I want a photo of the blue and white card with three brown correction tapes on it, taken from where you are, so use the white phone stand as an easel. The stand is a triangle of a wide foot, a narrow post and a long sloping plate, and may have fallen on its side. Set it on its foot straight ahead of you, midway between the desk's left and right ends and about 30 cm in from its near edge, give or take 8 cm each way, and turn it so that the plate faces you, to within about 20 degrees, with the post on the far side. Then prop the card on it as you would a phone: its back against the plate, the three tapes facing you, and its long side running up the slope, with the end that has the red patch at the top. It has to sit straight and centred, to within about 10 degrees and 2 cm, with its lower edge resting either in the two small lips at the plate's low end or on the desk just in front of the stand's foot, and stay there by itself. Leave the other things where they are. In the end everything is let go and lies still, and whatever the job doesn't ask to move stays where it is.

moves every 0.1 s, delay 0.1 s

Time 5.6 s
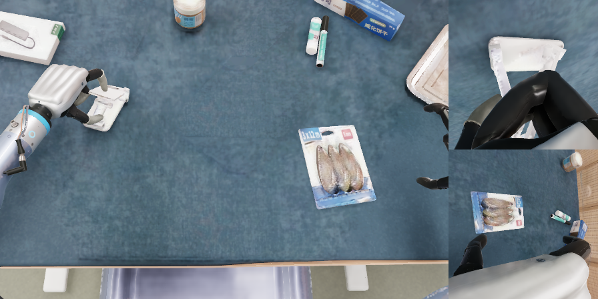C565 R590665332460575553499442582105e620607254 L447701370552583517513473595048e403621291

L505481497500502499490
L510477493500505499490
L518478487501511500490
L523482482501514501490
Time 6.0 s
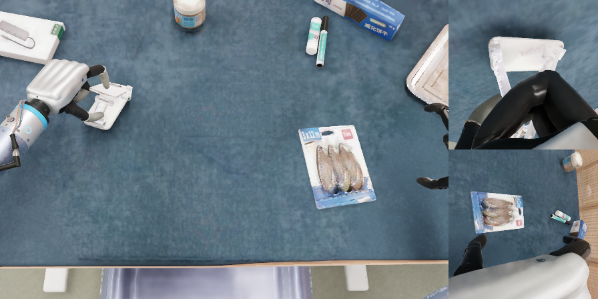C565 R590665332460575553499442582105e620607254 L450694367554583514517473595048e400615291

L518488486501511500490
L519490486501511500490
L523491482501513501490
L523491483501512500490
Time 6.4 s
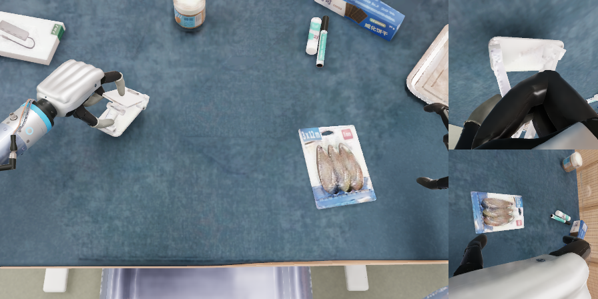C565 R590665332460575553499442582105e620607254 L458690360555583504534473590048e399610293

L522492483500512499490
L526493479500513500490
L524494482501512500490
L524496482501512499490
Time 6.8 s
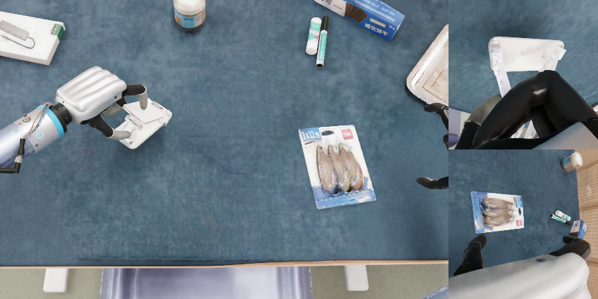C565 R590665332460575553499442582105e620607254 L468687352555583495549473583048e401607295

L525497480501514500490
L525497480500513500490
L524497482501512500490
L527499479501513500490
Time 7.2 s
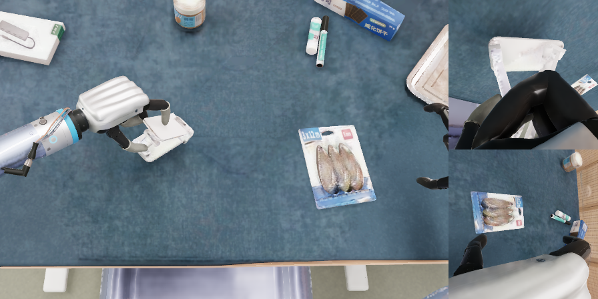C565 R590665332460575553499442582105e620607254 L477686345553583485563473573048e404606299

L525499480500512499490
L524500481500512499490
L526501479501513500490
L525500480501512500490
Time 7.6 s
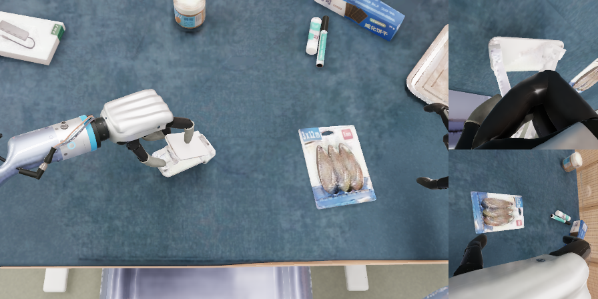C565 R590665332460575553499442582105e620607254 L487687337550583476574473561048e409606302

L524502481500512499490
L526504479500514499490
L524503481501513500490
L524505481501513500490
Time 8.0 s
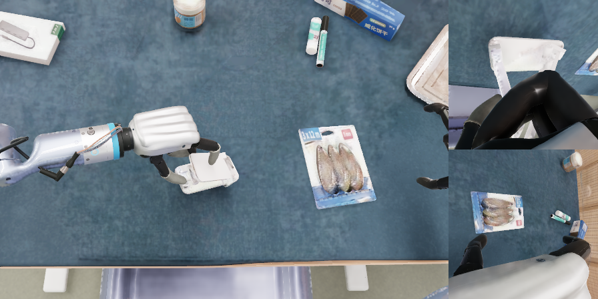C565 R590665332460575553499442582105e620607254 L497688328545583468584473547048e415608306

L525508480500514500490
L521507482500511500490
L518508486500510499490
L516510487500510499490
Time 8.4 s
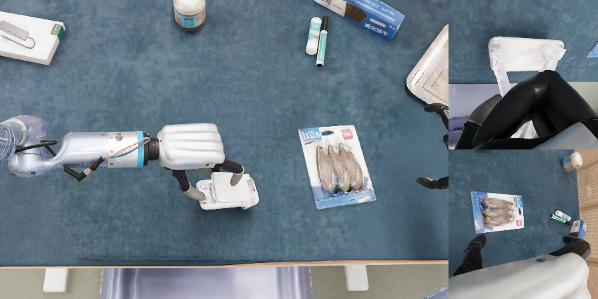C565 R590665332460575553499442582105e620607254 L506691322539583461591473533048e423611309

L516510486501510499490
L511510491500506500490
L507510495500503500490
L505509496
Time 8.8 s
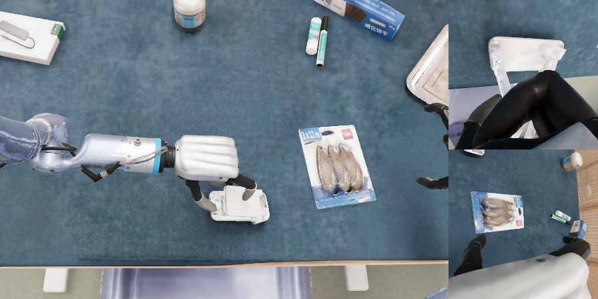C565 R590665332460575553499442582105e620607254 L511696318535583457593473523048e430617310

L504507496500502499490
L502505497
L502505498
L501506499
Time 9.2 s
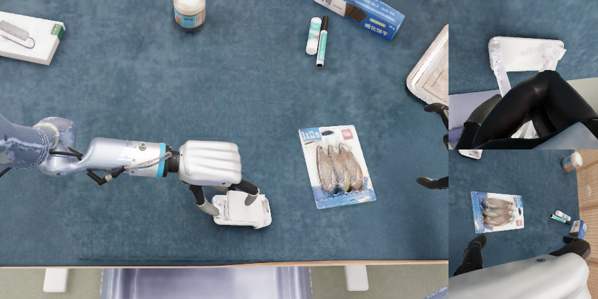C565 R590665332460575553499442582105e620607254 L512699317534583457594473521048e432620309

L501506499
L501504499
L501502499
hold
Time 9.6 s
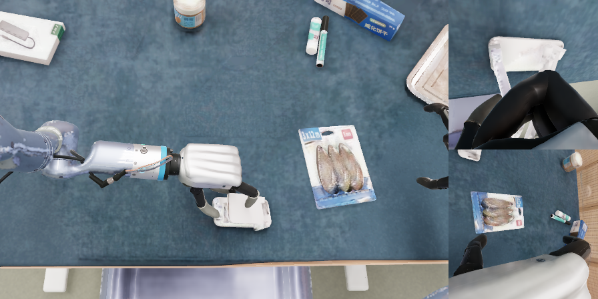C565 R590665332460575553499442582105e620607254 L512701316534583457594473521048e433622308

hold
hold
hold
R487504498498495498480 L500499500500500500539
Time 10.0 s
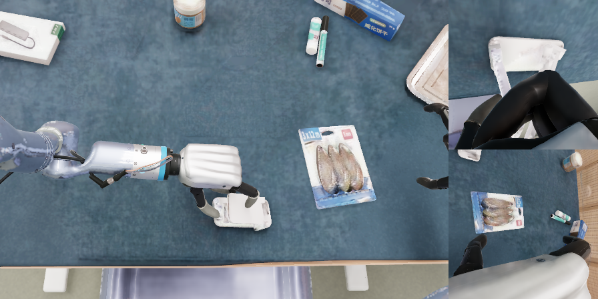C565 R590665332460575553499442582105e620606255 L512701316534583457594472521048e433623308

R474507497496491496480 L500499500500500500539
R466508496494487495493 L496492505500500500528
R465508496494486494500 L493484509500500500508
R477505498496490496500 L494486508
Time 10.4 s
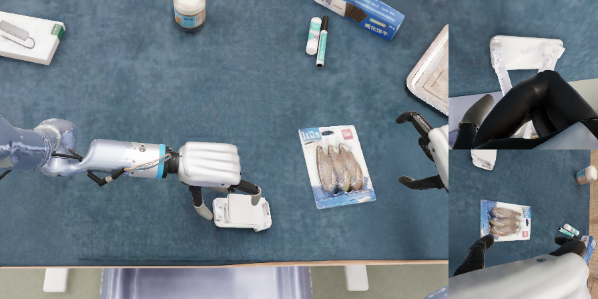C565 R579668330459580543484448584086e620604258 L511699317534583456594472521074e432621309

R478504498495490496500 L485486506
R474506497494488494500 L475484507
R477504498495489496500 L476487507
R480504498496490496500 L474490503
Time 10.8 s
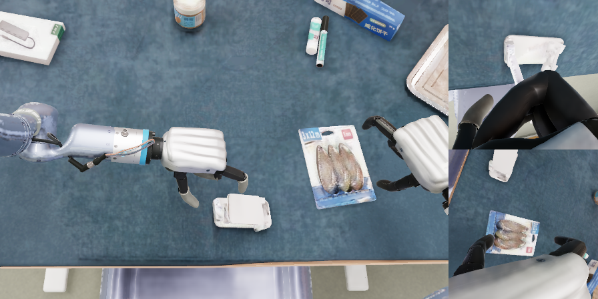C565 R569670330458586530468455583086e619599264 L504693320535583456594472521074e428615310

R479504498496489495500 L469491501
R477503498495489495500 L466491503
R478503498495489495500 L465492502
R478504498495488495500 L464492501
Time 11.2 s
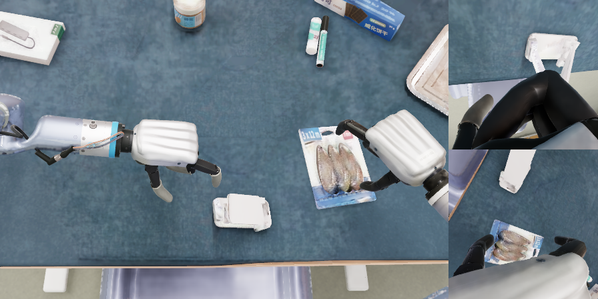C565 R560672329460590518453463580086e617594270 L492689321535583456594472521074e422612309

R479504498495488495500 L465493500
R479504499495488494500 L466493500
R478504498495488494500 L465492499
R480503498495489495500 L468493499
